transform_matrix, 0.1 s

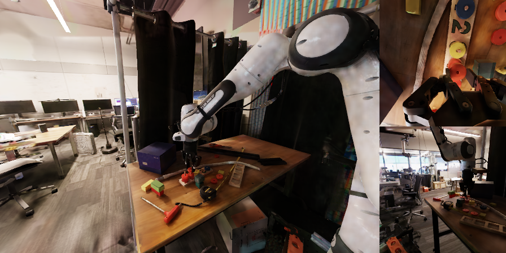R 585 52 67, -1 0 -100, -100 3 1, 35. Camera 135 471 457, 71 -66 -24, -69 -72 -3
matrix: -0.026 -1.000 -0.006 0.585 -1.000 0.026 0.003 0.052 -0.003 0.006 -1.000 0.067; gripper: 0.035

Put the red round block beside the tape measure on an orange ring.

matrix: -0.024 -1.000 -0.006 0.585 -1.000 0.024 0.003 0.052 -0.003 0.006 -1.000 0.065; gripper: 0.000
